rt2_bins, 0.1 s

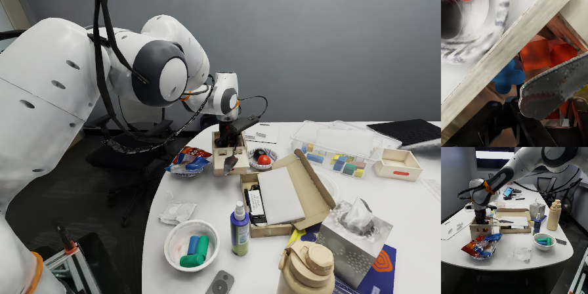R 689 224 68, -1 -2 -100, -100 -2 1, 40. Camera 134 -337 602, 57 63 -54, 72 -69 -5

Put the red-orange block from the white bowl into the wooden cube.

0 128 128 128 128 128 128 239
